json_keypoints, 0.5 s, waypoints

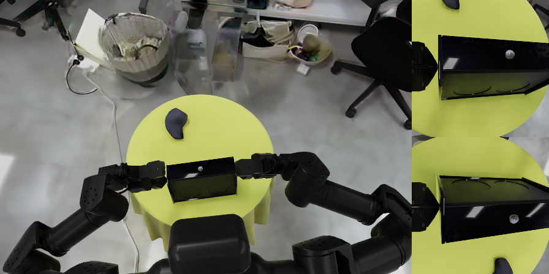R 387 -152 141, 25 39 -89, 97 -1 26, 0. L 385 129 142, 25 -38 -89, -96 -3 -26, 0. Camera -34 -4 1240, 46 -3 -89, -10 -99 -2
{"right": {"points": [357.4, -198.7, 247.8, 377.3, -152.2, 138.5, 396.6, -152.4, 143.7]}, "left": {"points": [354.3, 175.1, 248.6, 375.1, 128.8, 139.4, 394.4, 129.5, 144.6]}}

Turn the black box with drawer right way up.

{"right": {"points": [346.6, -182.1, 253.7, 363.5, -129.4, 146.8, 382.7, -128.6, 152.0]}, "left": {"points": [342.7, 161.7, 253.5, 359.8, 110.6, 145.8, 379.1, 110.2, 150.9]}}
